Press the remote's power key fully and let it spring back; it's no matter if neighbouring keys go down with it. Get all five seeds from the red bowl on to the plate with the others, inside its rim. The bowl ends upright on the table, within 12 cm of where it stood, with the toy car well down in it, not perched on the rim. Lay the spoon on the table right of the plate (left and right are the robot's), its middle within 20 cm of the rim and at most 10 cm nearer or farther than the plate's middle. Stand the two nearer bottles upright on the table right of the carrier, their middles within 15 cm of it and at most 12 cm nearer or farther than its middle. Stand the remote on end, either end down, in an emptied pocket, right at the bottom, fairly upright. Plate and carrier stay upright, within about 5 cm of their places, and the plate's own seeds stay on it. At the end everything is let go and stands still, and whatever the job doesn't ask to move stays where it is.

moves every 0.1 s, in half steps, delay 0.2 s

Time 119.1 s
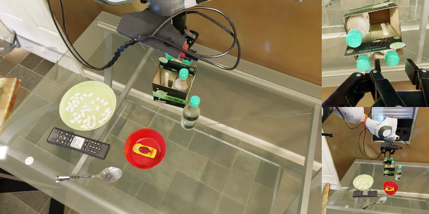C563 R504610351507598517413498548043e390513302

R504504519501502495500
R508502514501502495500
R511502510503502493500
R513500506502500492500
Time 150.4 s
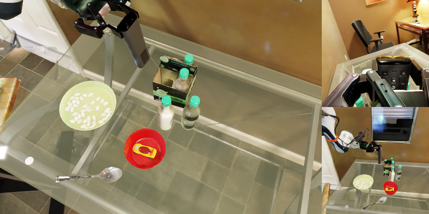C563 R483579341582504444444522420052e370500307

R548500506482476506490
R538502505486480504490
R534504506489482504490
R533506504490482503490
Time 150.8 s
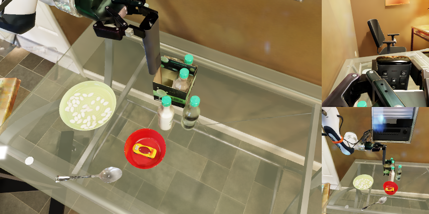C563 R493579341589501454454509412052e371500305

R533508501493484504490
R531508500493486504490
R531508500493486504490
R530508503495486503490
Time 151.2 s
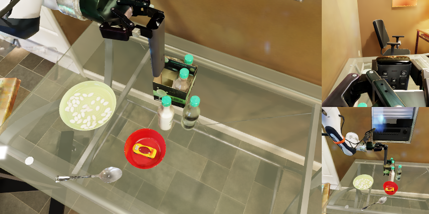C563 R497579341591500458458504409052e372500304

R532508502495486503490
R525506503497488502490
R522506506497490502490
R517506509498492501490
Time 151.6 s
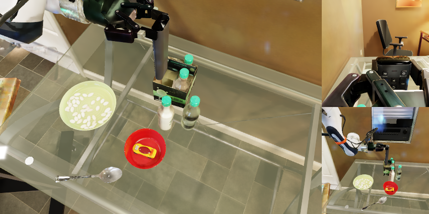C563 R499579340592500461461502408052e372500303

R515506510498492501490
R515506510498492501490
R515506510498492501490
R513506506501494502490
